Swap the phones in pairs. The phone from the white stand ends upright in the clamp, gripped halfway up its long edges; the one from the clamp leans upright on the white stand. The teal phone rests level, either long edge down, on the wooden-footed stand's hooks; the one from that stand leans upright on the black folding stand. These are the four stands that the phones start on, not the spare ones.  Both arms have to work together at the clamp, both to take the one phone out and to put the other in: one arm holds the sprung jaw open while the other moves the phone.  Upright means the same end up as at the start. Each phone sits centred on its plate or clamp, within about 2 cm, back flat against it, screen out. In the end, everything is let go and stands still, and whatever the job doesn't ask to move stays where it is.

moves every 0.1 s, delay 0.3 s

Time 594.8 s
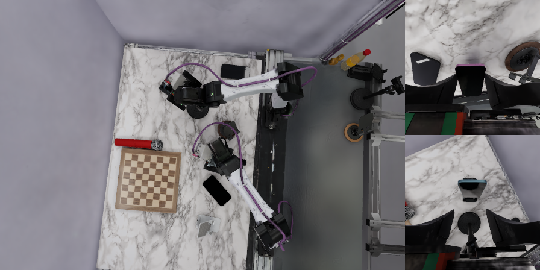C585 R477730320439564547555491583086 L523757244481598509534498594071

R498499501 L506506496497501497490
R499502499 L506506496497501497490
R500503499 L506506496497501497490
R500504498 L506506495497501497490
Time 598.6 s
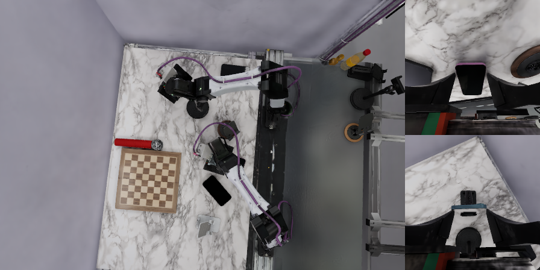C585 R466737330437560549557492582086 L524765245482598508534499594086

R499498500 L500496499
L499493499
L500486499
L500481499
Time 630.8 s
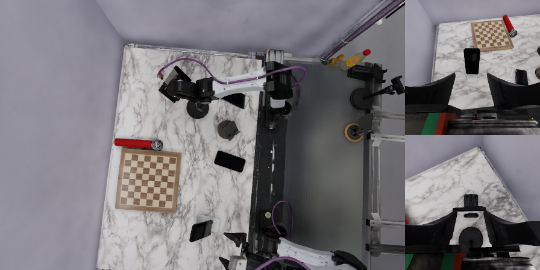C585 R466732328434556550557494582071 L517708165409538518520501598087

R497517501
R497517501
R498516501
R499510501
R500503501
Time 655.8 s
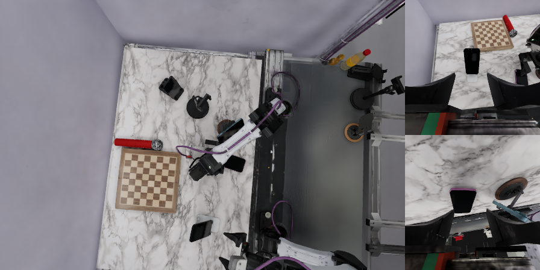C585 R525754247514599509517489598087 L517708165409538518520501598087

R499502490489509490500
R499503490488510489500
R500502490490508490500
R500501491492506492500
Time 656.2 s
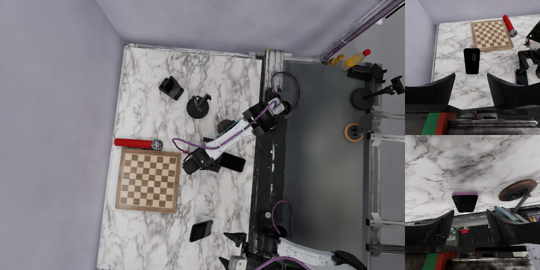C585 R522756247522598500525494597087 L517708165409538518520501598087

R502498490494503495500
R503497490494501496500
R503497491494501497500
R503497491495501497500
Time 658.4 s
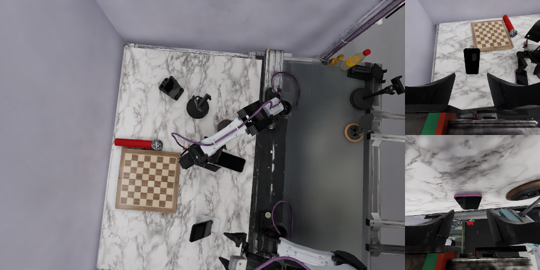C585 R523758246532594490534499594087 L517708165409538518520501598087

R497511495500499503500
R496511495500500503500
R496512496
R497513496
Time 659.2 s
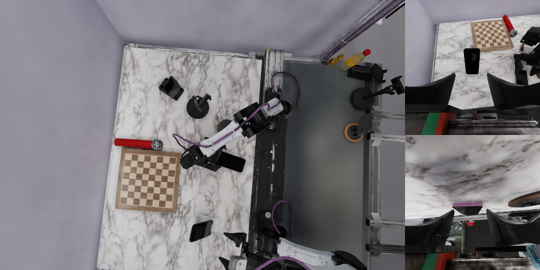C585 R524764245532594490533499594087 L517708165409538518520501598087

R498505497
R498504497
R498504497
R498504498
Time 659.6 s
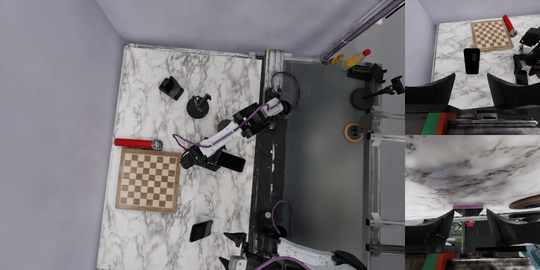C585 R523765245532594490533499594087 L517708165409538518520501598087

R499503498
R499501499
hold
hold
hold
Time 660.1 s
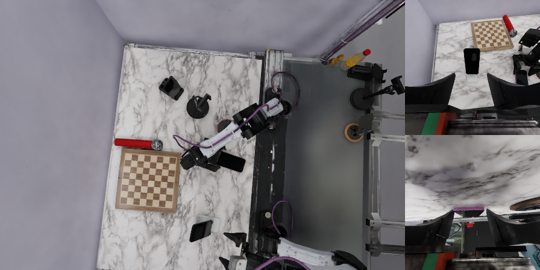C585 R523766245531595491533499594087 L517708165409538518520501598087

hold
R500499500500500500460
R500499500500500500460
R500499500500500500460
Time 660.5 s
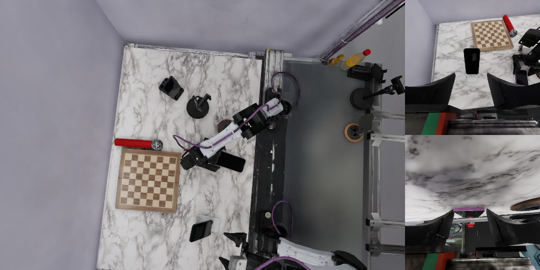C585 R523766245531595491533499594087 L517708165409538518520501598087

R500499500500499500460
R500499500500499500460
R500499500500500500460
hold
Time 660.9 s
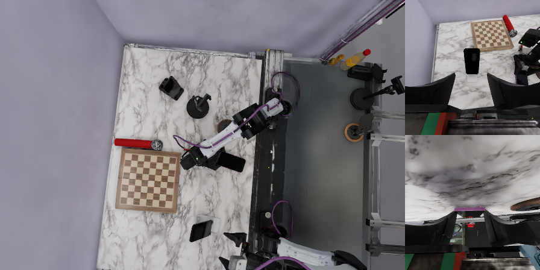C585 R523766245531595491533499594071 L517708165409538518520501598087

hold
R500488500
R500477500
R498462500501500503490
R497449500501501505490
R498453500500501505490
R497445503501502509490
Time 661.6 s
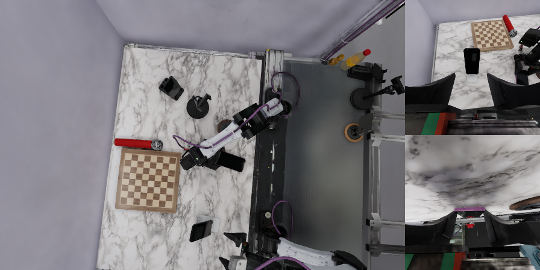C585 R523765245530595493533497594071 L517708165409538518520501598087

R495442507501503512490
R494443508502504512490
R492441511501504515490 L495500510501502501460
R491441514501504516490 L491500520501504502460
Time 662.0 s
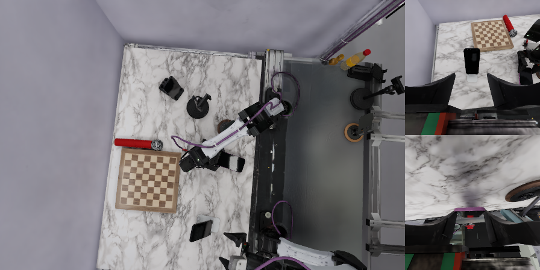C585 R521756245525597495533497594071 L517708165409538518520501598087

R491441518501504517490 L486501529502506503460
R492452515501503513490 L487502522502503502480
R490452518500503514490 L485500523503500504485
R489453522501504515490 L484497528504500506495
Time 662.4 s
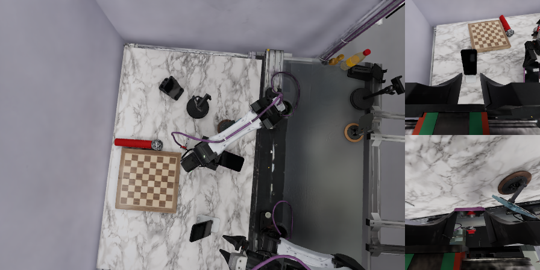C585 R519742248510599497536499593071 L516708171411537525527501596044

R489449527501504517490 L482496538504502507500
R489453523500504516490 L484496528504500505500
R488451526500504517490 L484494527504498506500
R487452528501504518490 L486492530505498507500
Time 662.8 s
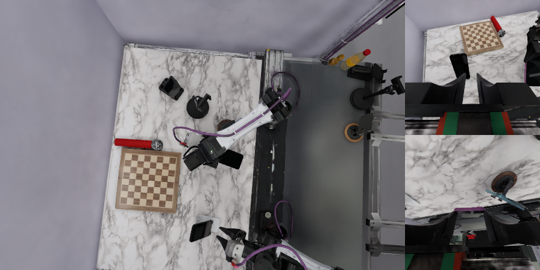C585 R517733251501600499536501593071 L514709179412536530533501595030

R487450532501504519490 L488492540506500508500
R488456527501503517490 L489494530505499506500
R488455530501503518490 L490493529506498507500
R489455532502503519490 L491491531506498508500
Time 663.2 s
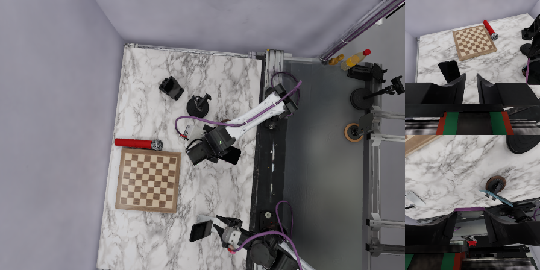C585 R515723258488599501539504592071 L511709190412533535537501593030

R488453536503503520490 L494489541507500508500
R489458531503502518490 L494490531506499507500
R489457532504503519490 L494489530506498507500
R489458533505503519490 L494488532507498507500
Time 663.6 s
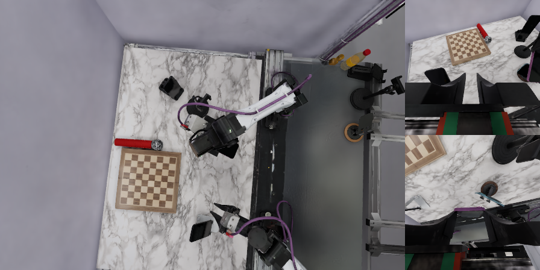C585 R513714265476597504541506591071 L509710201413529539541501591030

R488455539506504521490 L497484542508500509500
R489459533504503519490 L496485532507499507500
R488457534505504520490 L496482533508499508500
R487457535506504520490 L496477535509499509500
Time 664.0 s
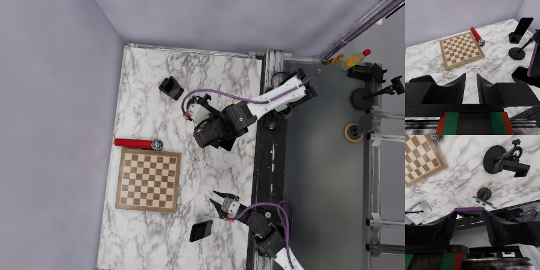C585 R511706273465593509543507590071 L509712213413526542544503590030

R485455539507506522490 L498476545509500509500
R486461533505505520490 L498477536508500508500
R485459533506505521490 L497475535509499509500
R482458533507506522490 L498475536509499509500
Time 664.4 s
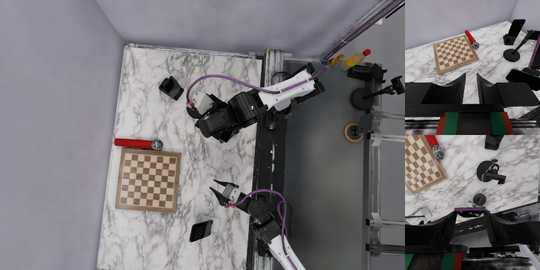C585 R510698283455588516545507589071 L509714226414522546548503588030

R480456538509507523490 L499476545508500510500
R481460532507506521490 L500479535506500508500
R479460532508507521490 L499479534506499508500
R476459533509508522490 L500478536507499509500
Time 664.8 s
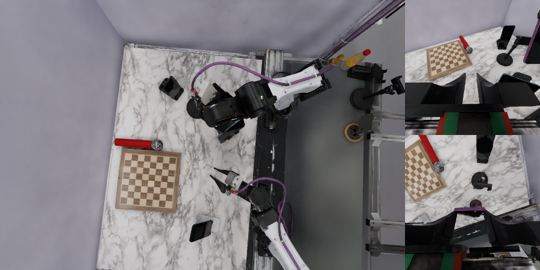C585 R509693290448583522547506588071 L510713235414517548549502587030

R472458537510509523490 L501480545507500510500
R476461531508508521490 L502484535506500508500
R476464528508507520490 L501484534506500508500
R476467524507506519490 L501481536507500508500
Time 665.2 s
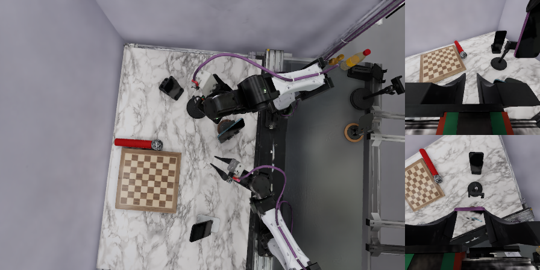C585 R506689297443576531551503586071 L510713247414511551551503586030

R473468525507507519490 L502482546507501509500
R477471522506507517490 L503486536506501507500
R482475517505506514490 L503488535505501508500
R486479512504504512490 L502486536506500508500
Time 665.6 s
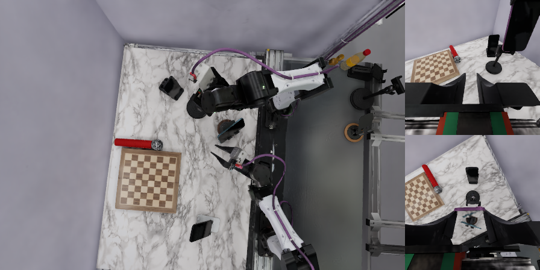C585 R501685303438569538554502584071 L511713258415505553553504585030

R488481510503503511490 L503486546507501509500
R489482510502503510490 L505488536506501507500
R490482509502503510490 L505490535505502508500
R491484509501503509490 L504489536506501509500
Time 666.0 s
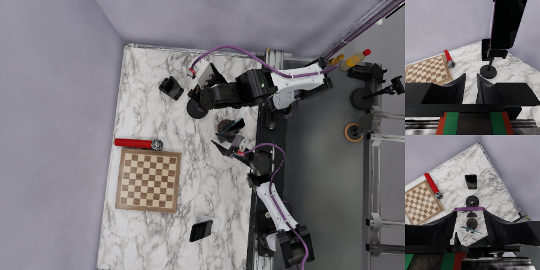C585 R499683306436564542556502583071 L512714270416499555555505584030

R493486506501502508490 L504488544507502510500
R496489503500501506490 L506491535505502508500
R499492501500500504490 L505492530504502507500
R501495500 L503488526505501507500
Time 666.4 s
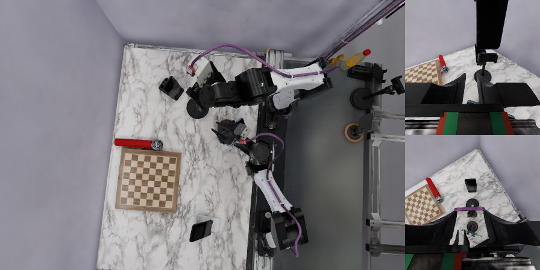C585 R496681308434560545558503581071 L512716283418491557557506582030

R501498499 L501487527506501507500
R501501499 L502492525504502506500
R500503499 L504494521503502505500
R500503499 L504491516503502504500
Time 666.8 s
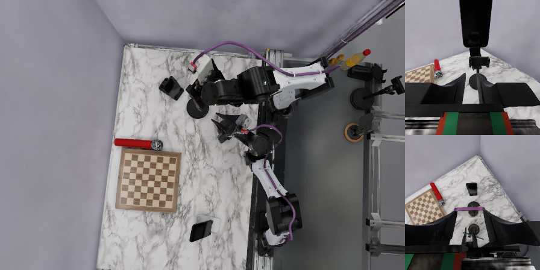C585 R496678308431557545558506581071 L512716291419485557557506582030

R500503499 L503490514503502503500
R500503499 L502490513502503503500
R500503499 L500492513502503503500
R500503499 L498494513501503502500
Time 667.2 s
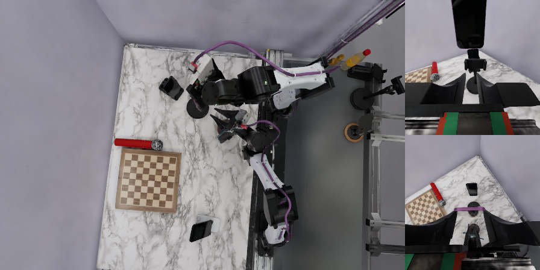C585 R496678308431557545558506581071 L512718295420483557557507582030

R500503499 L496496513501502502500
R500503499 L496495511
R500502499 L498495509
R500502499 L500496507
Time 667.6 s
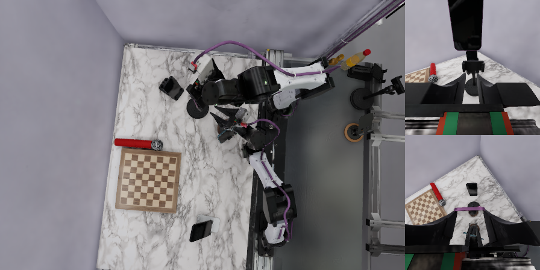C585 R496678308431557545558506581071 L512717297421482558558506581030

R500502499 L500496506
R500502499 L500496506
R500502499 L500497505
R500502499 L499499503
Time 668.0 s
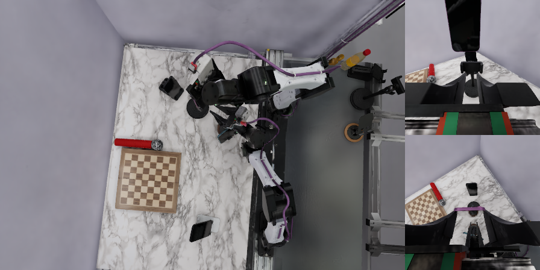C585 R496678308431557545558506581071 L512717298421481558558506581030

hold
L499502500
L499502500
hold
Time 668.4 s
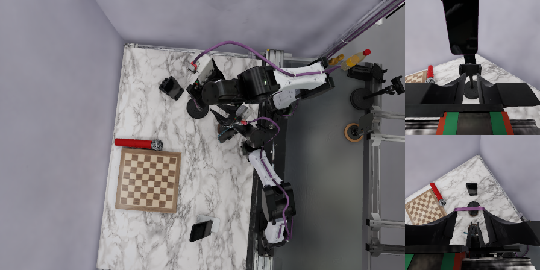C585 R496678308431557545558505581071 L512716300422479559559506580030

hold
hold
hold
hold
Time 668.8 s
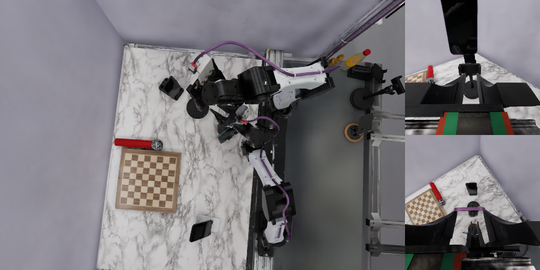C585 R496678308432557545558505581071 L512716300422480559559507580030

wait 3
R500503500 L497501501
R499506501499500500490 L493502502
R498509501 L490503503
R497505501498499502490 L489504504500499501500
R496501502497500504490 L491505504
R496495502497500506490 L496504504
R497493502498500507490 L497503504
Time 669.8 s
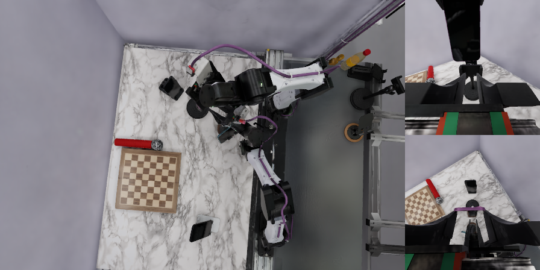C585 R496684308434561545558502582071 L509716300421480558558507581030

R498492501498499507490 L496500504
R499491502498499507490 L495499504
R499488502498500507490 L495501503
R499486502498500507490 L496502503
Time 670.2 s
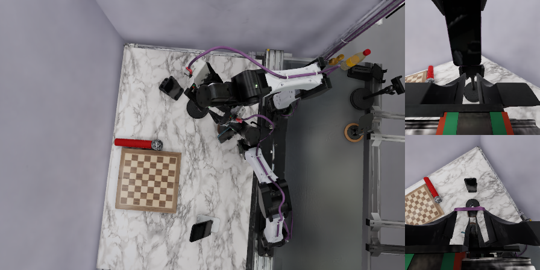C585 R495687308435562544557503582071 L507718301421479558558507581030

R499486502499500506490 L499503503
R499486502499500506490 L500502502
R500486503499500506490 L501502501
R500487502499500506490
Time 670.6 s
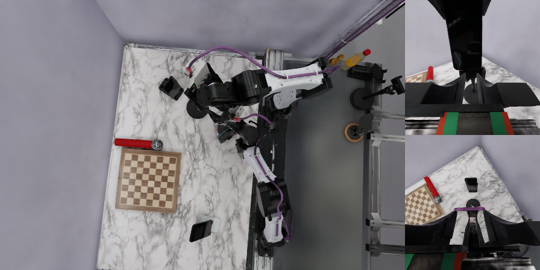C585 R495688308434562543557504582071 L505718302421479558558507581030

R500489502499500504490
R500495500
hold
R498502499
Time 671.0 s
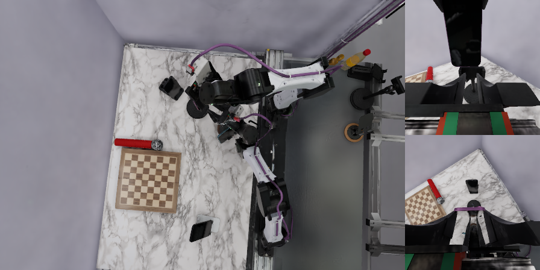C585 R495685309432560542557507582071 L505718302421479558558507581030

R498501499
R498502499
R498501500
R498501499
R498501500
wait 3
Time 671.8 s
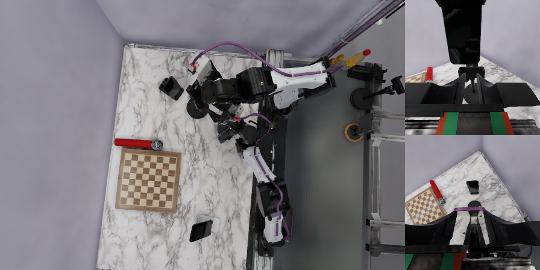C585 R495684309431559542557508582071 L505718303422479558558507581030

hold
hold
hold
hold
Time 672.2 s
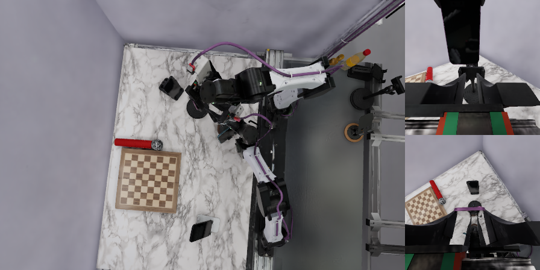C585 R495684308431559542557508582071 L505718303422479558558507581030

L500501500500500500518
L500501500500500500518
L500501500500500500513
hold
hold
